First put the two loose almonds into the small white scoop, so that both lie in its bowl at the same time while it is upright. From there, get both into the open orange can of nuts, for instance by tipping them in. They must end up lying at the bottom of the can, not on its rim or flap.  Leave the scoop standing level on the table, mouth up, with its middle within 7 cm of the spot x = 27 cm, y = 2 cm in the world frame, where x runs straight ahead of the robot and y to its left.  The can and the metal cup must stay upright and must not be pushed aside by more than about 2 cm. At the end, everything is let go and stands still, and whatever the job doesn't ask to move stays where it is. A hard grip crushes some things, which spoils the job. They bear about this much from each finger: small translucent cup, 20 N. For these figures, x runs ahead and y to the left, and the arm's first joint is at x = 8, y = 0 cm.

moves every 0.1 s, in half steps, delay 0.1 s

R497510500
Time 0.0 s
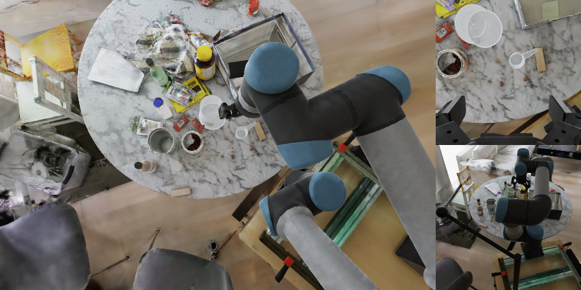C583 R519655289498600502598502517085

R490536503
R482576502498502499500
R474618496498504499500
R472648485497506498500
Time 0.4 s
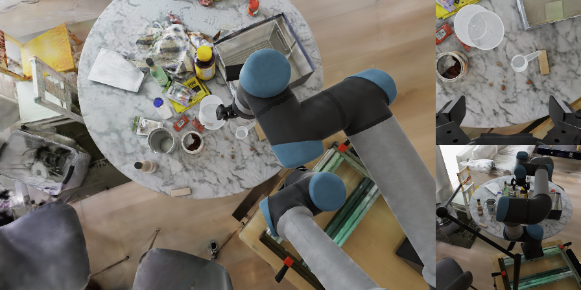C583 R517663290498600502599502516085

R475666470497506498500
R484674454497506498500
R493674438
R505664427497504498500
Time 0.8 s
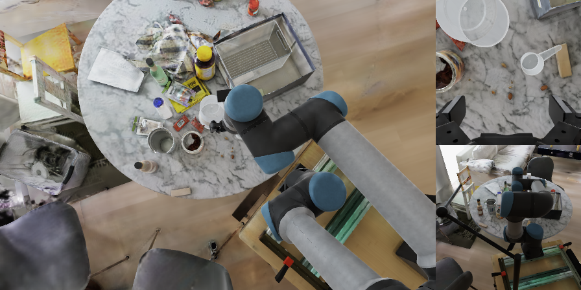C583 R513688286498600501599501513085

R514644422497504498500
R522618425497506498500
R521588436
R516556457
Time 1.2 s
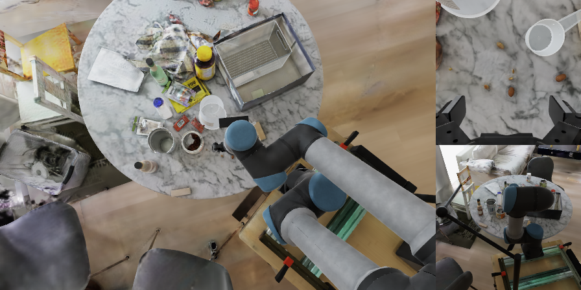C583 R514716272499600501600501510085

R509526477
R506510492
R505504493
R503504495
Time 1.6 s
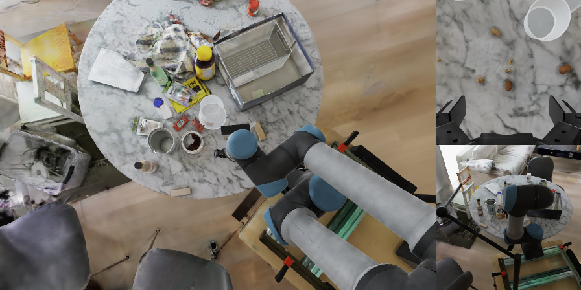C583 R515721268499600500600501509085

R503504495
R503504495
R502502497
hold
hold
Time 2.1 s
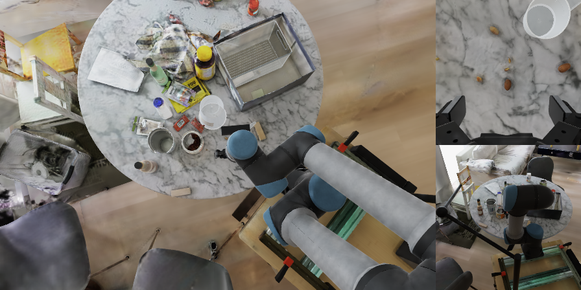C583 R516721268499600500600501509085

hold
R501512498501506498460
R500522497501510498460
R501532496500514500460
R500532497500514500460
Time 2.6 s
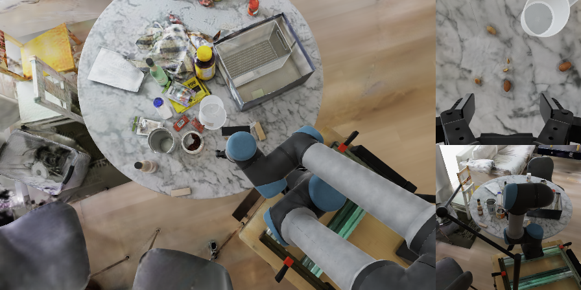C583 R516724268500600500600500505059

R500532497498510499472
R500532497498504499483
R500532497
R500532497
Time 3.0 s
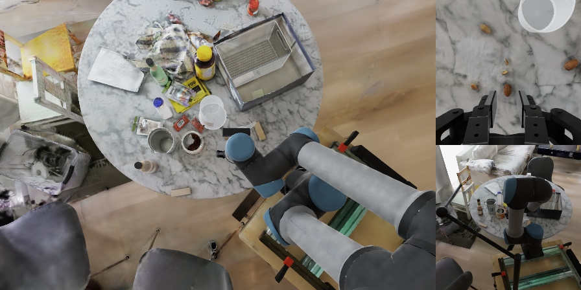C583 R516729267500600500600500500024

R500532500
R500532500
R500524500
R500514500
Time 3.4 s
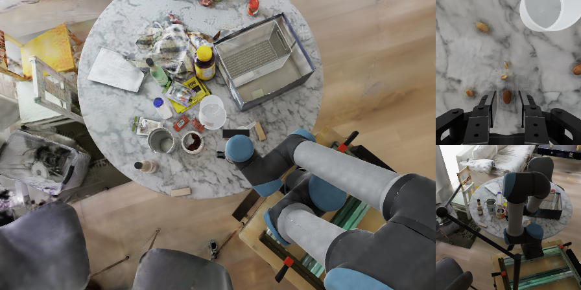C583 R516734267500600500600500500024

R501506498
R501504498
R500502500500500500476
R500500500500500500476
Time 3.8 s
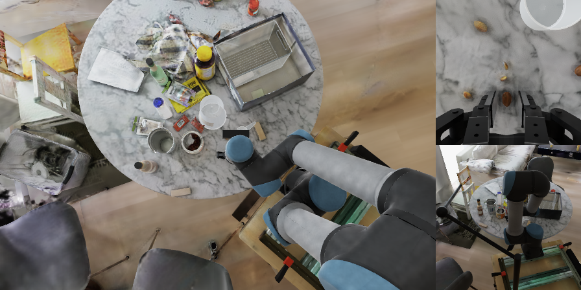C583 R516736267500600500600500500024

R500500500500500500478
R500496500500500500491
R499496502500500500491
R500492500500500500491
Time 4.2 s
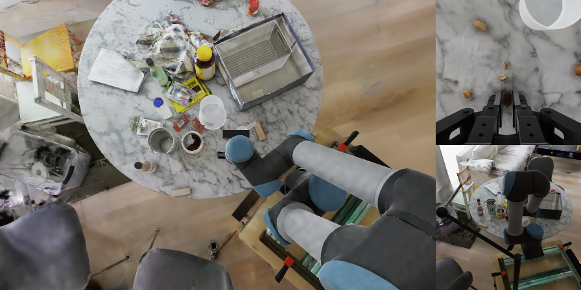C583 R516736267500600500600500500009

R497476500
R496460502
R497438505
R497428505
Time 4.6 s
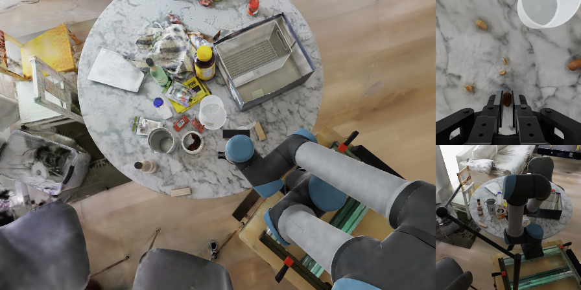C583 R516731266501600499600499500009

R497420505
R497418505
R498448503
R498474503
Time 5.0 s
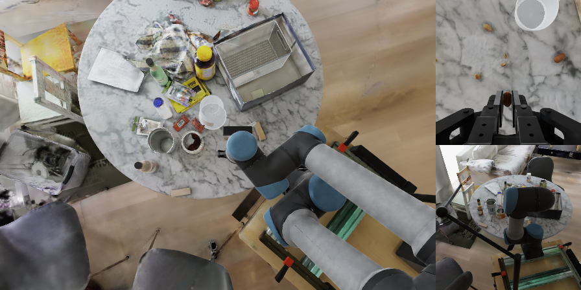C583 R516718266501600499600499501009

R498498503
R498498503
R498498503
R498498503
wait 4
R505508531500506500491
R527528596500520500491
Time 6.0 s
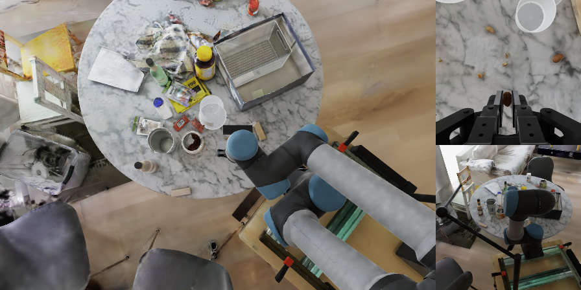C583 R516717267500600500600500500009

R555546650500532500491
R561546637500530500491
R539526570500516500491
R512508518
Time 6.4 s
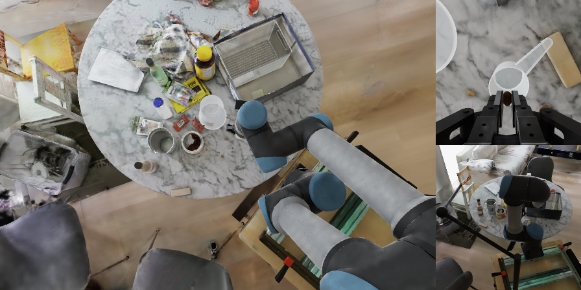C583 R524723289500600500599500484009

hold
hold
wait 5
R500500497500500500517
R500498497500500500517
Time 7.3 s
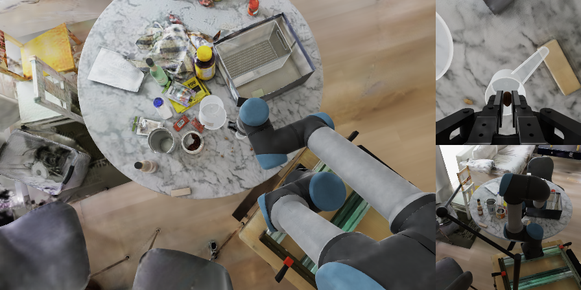C583 R525724290500600500599500483009

R501486498500500500517
R500476500500500500507
R499478502
R499488502
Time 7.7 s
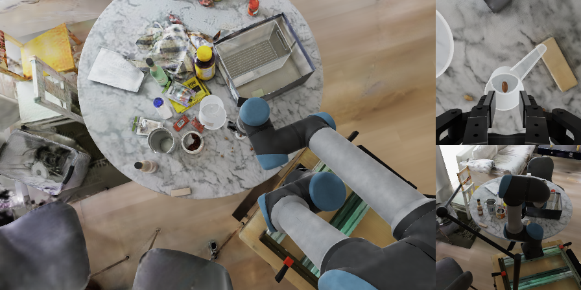C583 R525722290500600500599500483026

R500496503
R499496504
R499498504
hold
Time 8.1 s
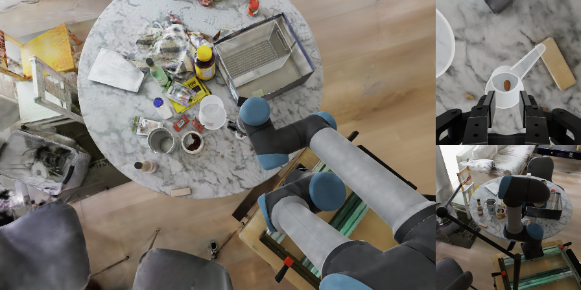C583 R525721290500600500599500483026

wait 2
R521502471497510498500
R561514415493530493500
R574522393491538491500
R547518431496526495500
R514506480498508499500
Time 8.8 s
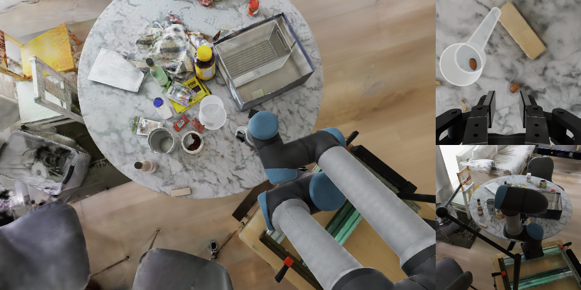C583 R534723277504600496595495468026

hold
hold
hold
hold
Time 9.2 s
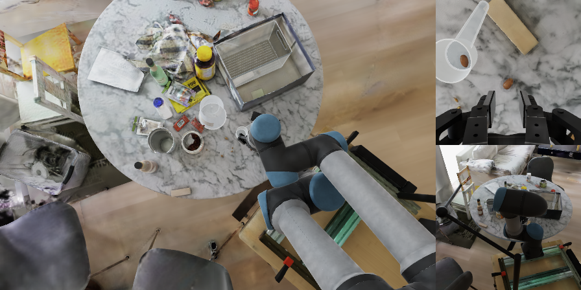C583 R535723276504600496594495466026

R501514498
R501524498
R502534497
R502532497
R502534497
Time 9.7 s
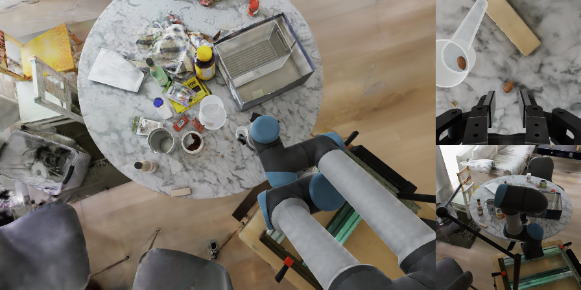C583 R535727276504600496594495466026

R502534497
R502534497
R502534497
R502524497
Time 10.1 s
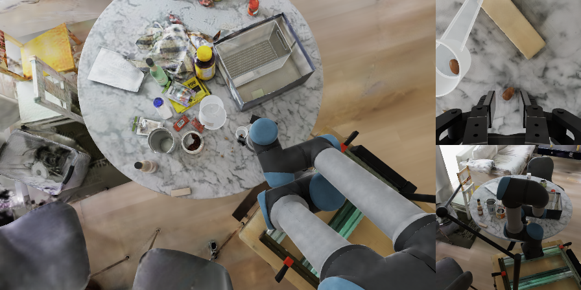C583 R535733276504600496594495466026

R502516497
R502506497
R501506498
R501502498500500500474
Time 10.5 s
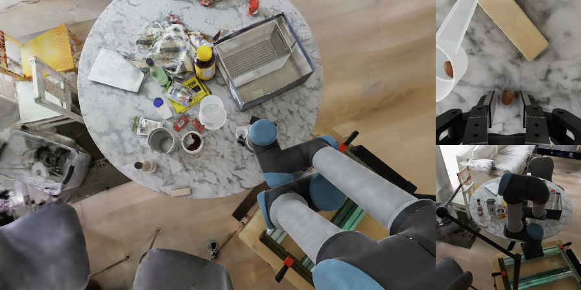C583 R535736275504600496594495466026

R501502498500500500474
R501500498500500500476
R501500498500500500488
R501496498500500500487
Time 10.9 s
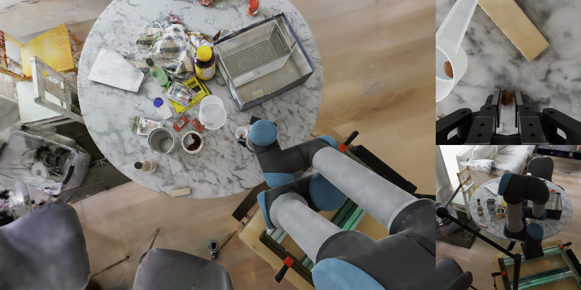C583 R535736275504600496594495466013

R501494498500500500487
R500478500
R498462503
R495442507
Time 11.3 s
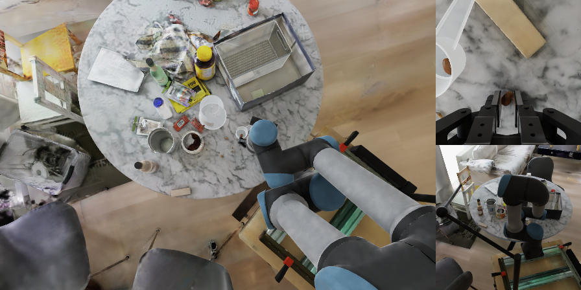C583 R536735275504600495594495466013

R495434507
R495430507
R495430507
R495454507
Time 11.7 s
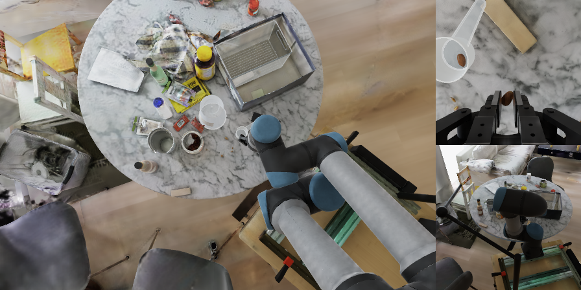C583 R535723275504600495594495466013

R497478505
R499496502
R499496502
hold
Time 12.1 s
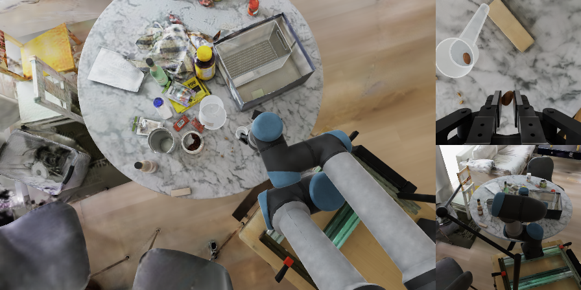C583 R535719276504600496594495466013

hold
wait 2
R493502510500494500490
R477506533502484501490
R457516560504470505490
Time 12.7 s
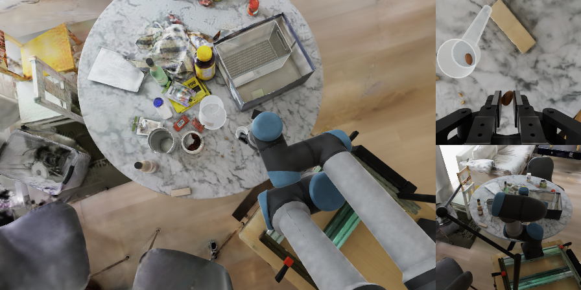C583 R534719277504600496595495468013

R445524576505464506490
R446530572505464506490
R461526551502474504490
R481514523500486503490
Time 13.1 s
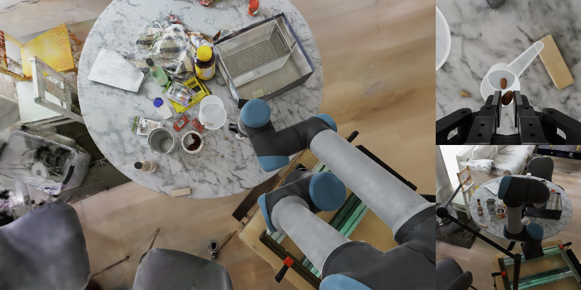C583 R525723289501600500599499488013

R495504507
hold
hold
hold
R500500500500500500540
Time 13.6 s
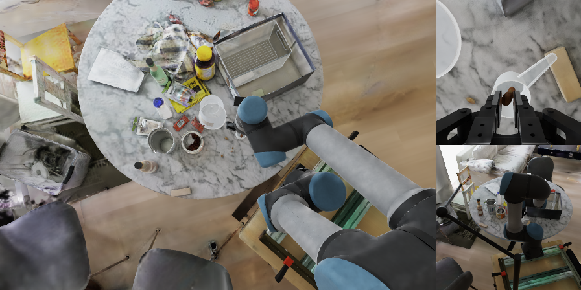C583 R524724291500600500600500492012

R500500500500500500540
R500492500500500500540
R500484500500500500532
R500480500499498502520
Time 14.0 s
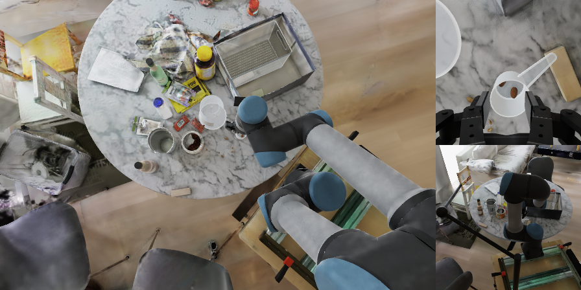C583 R524723291500600500600500492043

R502480501499494504508
R506484502500488507500
R509484501500484507500
R512490501497478510500
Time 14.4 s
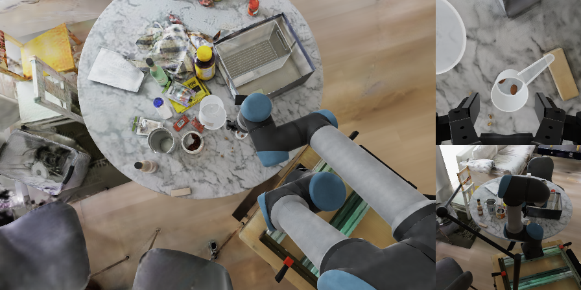C583 R524720291497600499600503497057

R513494499498474513500
R514498500499468519500
R513498499499466519500
R512500501499462522500
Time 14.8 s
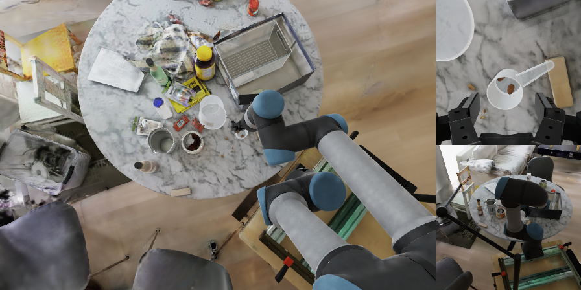C583 R526719292488599497598512514057

R510504500499462522500
R510506497501462523500
R507506497504464522500
R505506496505464523500
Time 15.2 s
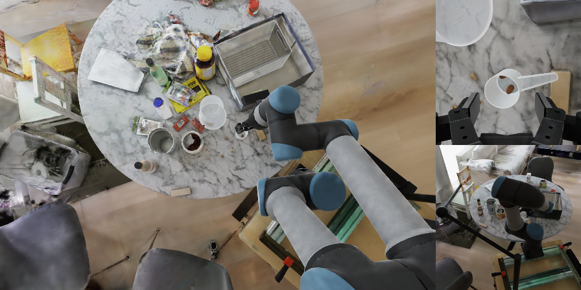C583 R528719292476597493589525537057

R504508498505464523500
R502508497505462523500
R502508497508464523500
R501508496510464524500
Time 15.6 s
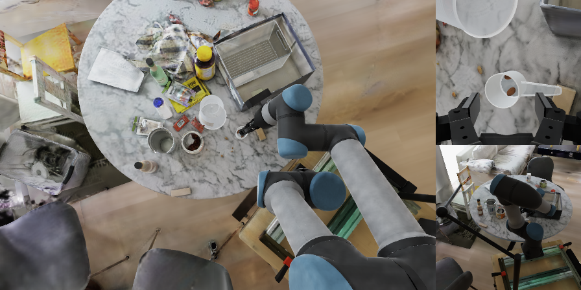C583 R529720292463592489573536558057

R501508496510466524500
R501506496511466525500
R501506496511466525500
R501506496513468527500
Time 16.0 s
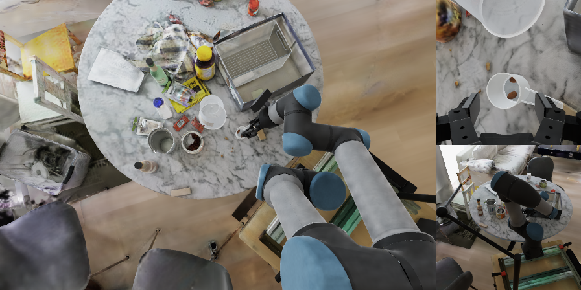C583 R529721292452587487552541575057

R498506496513468527500
R498504496515468528500
R498504496516468526500
R500504497517470527500
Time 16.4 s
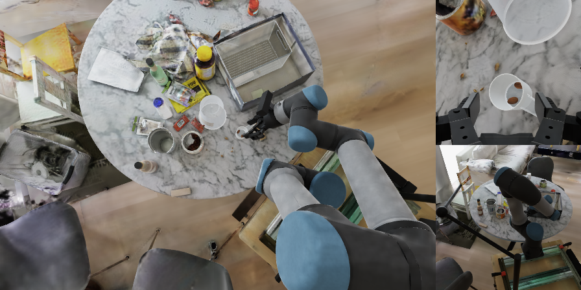C583 R529721292441579483528540587057

R498504499517472527500
R500504497519472528500
R500502497520474527500
R501502498522474528500
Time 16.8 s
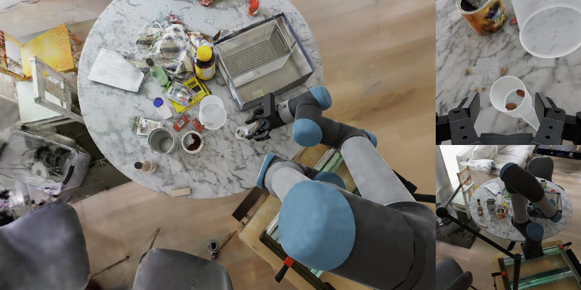C583 R528722292432570480505532595057

R498502499522474528500
R498502499522476528500
R498500499522478528500
R500500500520482524500
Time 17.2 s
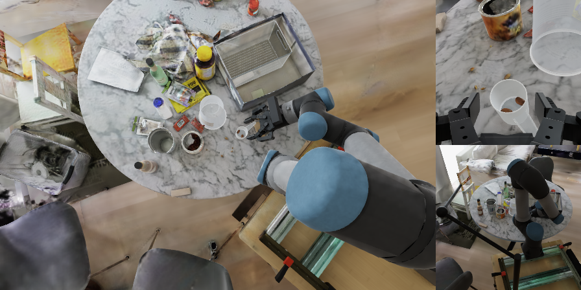C583 R528722292423560478485517597057

R500500500516484522500
R500500500513488517500
R500500500512490514500
R499502502509494509500
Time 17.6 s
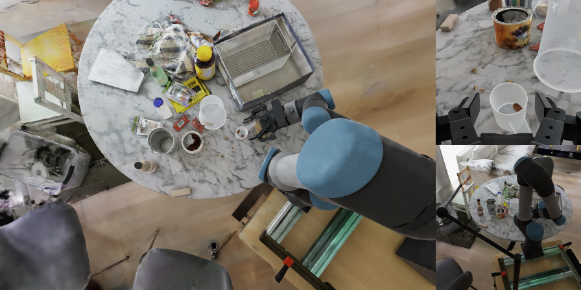C583 R528722292418552476475504597057

R500502500505496506500
hold
R502500501
R502502501
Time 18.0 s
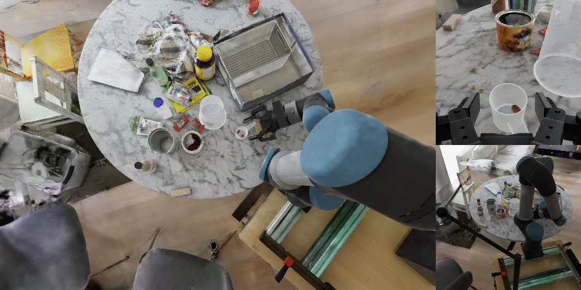C583 R528723292417550476472500596057

hold
hold
R498502499
hold
hold
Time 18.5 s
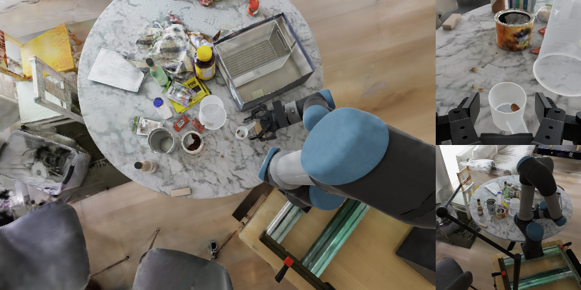C583 R528723292417550476472500596057

R498502499
hold
R498502499
R498502499
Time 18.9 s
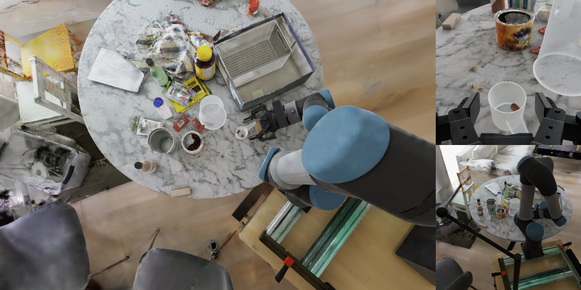C583 R528723292417550476472500596057

hold
hold
hold
hold
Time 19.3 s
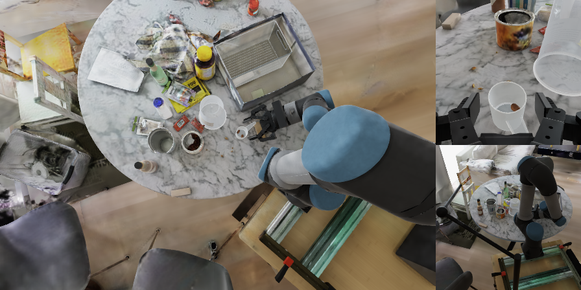C583 R528723292417550476472500596057

R492506497
R483512496
R477516494
R477516494
R479516492
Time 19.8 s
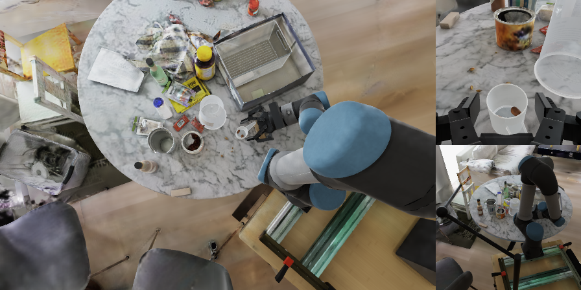C583 R526725291417550476472500596057

R477516494
R477516494
R477516494
R485512494
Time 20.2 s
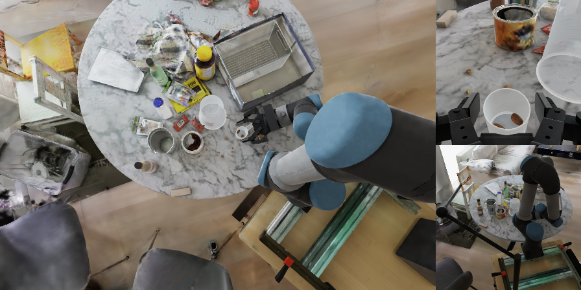C583 R522728290417550476472500596057

R488508496
R494502498
R496502499
R500500500500500500485
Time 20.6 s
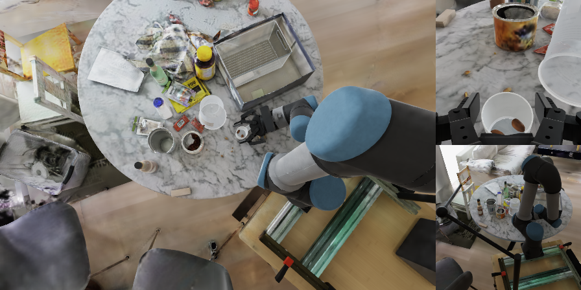C583 R519730289417550476472500596057

R500500500500500500485
R500500500502500501487
hold
hold
